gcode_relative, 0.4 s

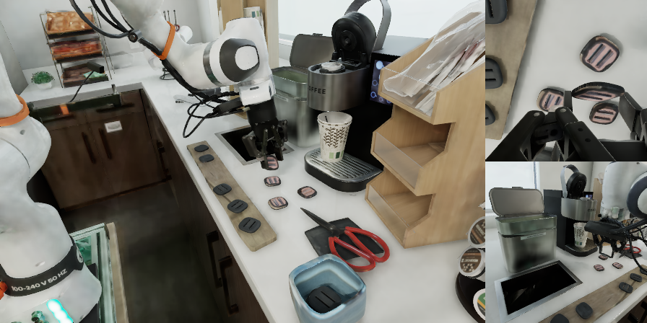R 535 61 82, 7 -21 -97, 96 29 1, 48. Camera 206 -551 478, 32 81 -49, 91 -42 -9

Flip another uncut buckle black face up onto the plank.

G91 G1 X-39.1 Y49.4 Z-1.9 A25.8 B7.2 C-0.1 S7.1
